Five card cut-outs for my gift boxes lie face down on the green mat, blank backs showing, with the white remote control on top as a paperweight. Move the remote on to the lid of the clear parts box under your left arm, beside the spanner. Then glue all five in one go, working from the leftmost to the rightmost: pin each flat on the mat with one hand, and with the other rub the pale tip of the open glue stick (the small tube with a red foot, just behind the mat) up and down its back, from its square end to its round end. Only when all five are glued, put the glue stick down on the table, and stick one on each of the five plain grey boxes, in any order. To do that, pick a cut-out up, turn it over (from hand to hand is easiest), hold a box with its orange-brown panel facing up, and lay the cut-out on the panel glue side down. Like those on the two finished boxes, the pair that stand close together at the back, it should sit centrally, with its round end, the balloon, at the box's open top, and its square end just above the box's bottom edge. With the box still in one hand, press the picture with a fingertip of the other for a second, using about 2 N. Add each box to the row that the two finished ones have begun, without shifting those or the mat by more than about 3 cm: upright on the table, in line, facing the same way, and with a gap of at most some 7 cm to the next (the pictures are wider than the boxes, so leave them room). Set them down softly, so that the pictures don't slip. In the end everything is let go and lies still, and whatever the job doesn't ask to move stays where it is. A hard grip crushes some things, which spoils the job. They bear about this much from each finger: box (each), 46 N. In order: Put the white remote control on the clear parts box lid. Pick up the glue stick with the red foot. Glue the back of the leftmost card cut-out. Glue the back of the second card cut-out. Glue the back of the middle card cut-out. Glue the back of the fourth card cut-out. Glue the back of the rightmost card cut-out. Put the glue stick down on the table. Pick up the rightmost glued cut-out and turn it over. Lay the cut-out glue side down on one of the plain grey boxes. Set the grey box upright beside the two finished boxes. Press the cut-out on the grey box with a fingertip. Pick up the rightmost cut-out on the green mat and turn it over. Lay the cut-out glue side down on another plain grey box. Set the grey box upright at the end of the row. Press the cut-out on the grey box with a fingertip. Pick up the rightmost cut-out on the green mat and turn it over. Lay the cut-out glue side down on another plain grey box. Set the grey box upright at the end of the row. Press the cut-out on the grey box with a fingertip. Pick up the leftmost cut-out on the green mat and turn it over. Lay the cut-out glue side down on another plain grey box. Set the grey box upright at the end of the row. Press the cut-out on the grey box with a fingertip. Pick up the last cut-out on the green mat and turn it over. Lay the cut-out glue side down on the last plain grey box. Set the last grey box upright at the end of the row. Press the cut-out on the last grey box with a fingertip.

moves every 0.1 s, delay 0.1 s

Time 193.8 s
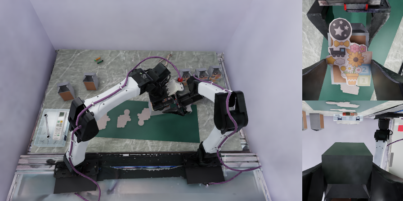C561 R529708355420557483521500402063 L528693355551585513520503402073

L501503501
hold
hold
hold
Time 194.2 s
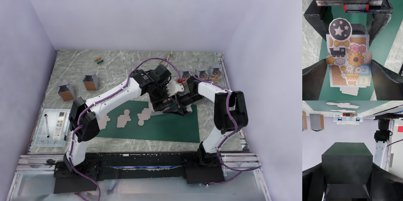C561 R529708355420558483521501402063 L528695355550585513521503402073

hold
hold
L499500500500501501515
L499500499500501501515
L499500500500501501512
